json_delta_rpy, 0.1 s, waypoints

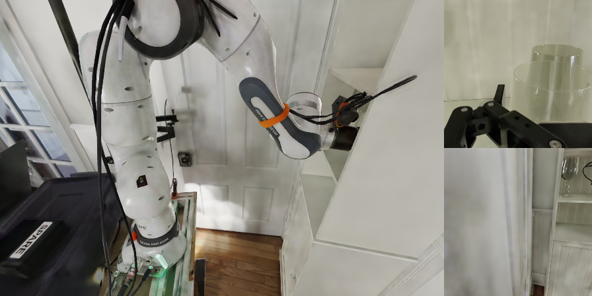R 694 15 88, 92 -40 -4, -40 -92 1, 88. Camera 187 -360 355, 5 85 -53, 100 -8 -4

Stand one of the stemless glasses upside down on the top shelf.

{"arm": {"position": {"x": -0.6, "y": -2.6, "z": -0.4}, "rotation": {"roll": 0.5, "pitch": -0.3, "yaw": -0.5}, "grip": 0.99}}
